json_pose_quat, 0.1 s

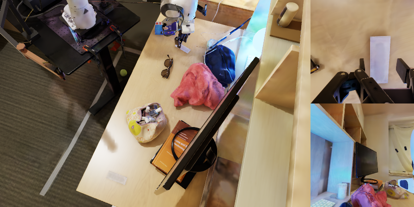R 541 281 38, -2 -1 -100, -5 100 -1, 53. Camera 1074 -530 1138, -31 33 -89, 74 67 -1
{"arm": {"position": [0.541, 0.281, 0.038], "rotation": [0.009, 0.023, -1.000, 0.005], "gripper": 0.053}}

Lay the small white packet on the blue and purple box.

{"arm": {"position": [0.547, 0.285, 0.026], "rotation": [0.003, 0.037, -0.999, 0.001], "gripper": 0.054}}
